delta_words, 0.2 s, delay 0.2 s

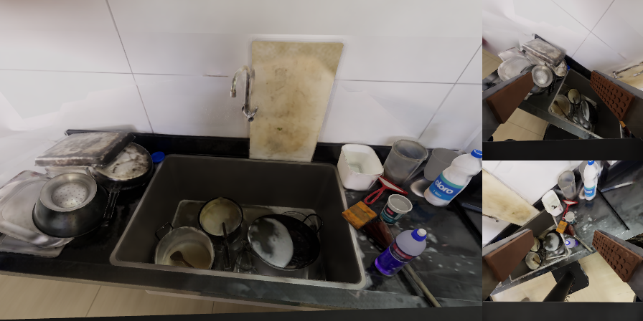R 497 267 240, -2 83 56, 79 36 -50, 75. L -527 257 299, 1 60 80, 87 -40 29, 75. Base. Head 0 45. Camera 741, -1 70 72, 100 1 0

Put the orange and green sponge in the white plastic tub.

R right 0 tipaway 0 L right 0 B518506503
